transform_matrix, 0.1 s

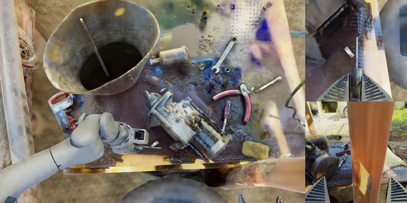R 288 -251 143, 94 2 -35, 1 -100 -3, 119. L 432 195 85, 3 -24 -97, -100 -6 -2, 22. Camera 257 89 1132, 32 6 -94, 11 -99 -2
right matrix: 0.353 0.010 0.935 0.288 -0.021 -1.000 0.018 -0.251 0.935 -0.026 -0.353 0.143; gripper: 0.119
left matrix: 0.051 -0.998 0.032 0.432 -0.969 -0.057 -0.242 0.195 0.244 -0.018 -0.970 0.085; gripper: 0.022

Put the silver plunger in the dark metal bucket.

left matrix: 0.115 -0.992 0.052 0.444 -0.965 -0.124 -0.233 0.210 0.238 -0.023 -0.971 0.122; gripper: 0.000
